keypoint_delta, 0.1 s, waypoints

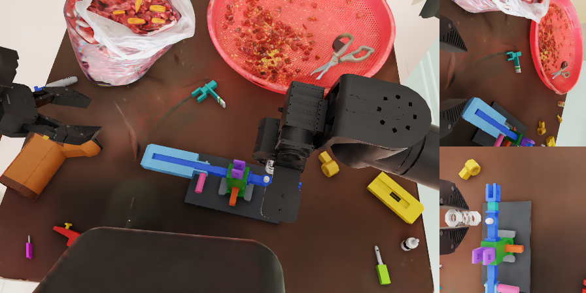R 106 647 300, 6 97 24, -97 0 22, 24. L -262 641 392, 67 67 31, 42 0 -91, 68. Camera 819, 0 89 45, 100 0 0

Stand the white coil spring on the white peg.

R498500497491500502513500498 L499501500503498495500499503
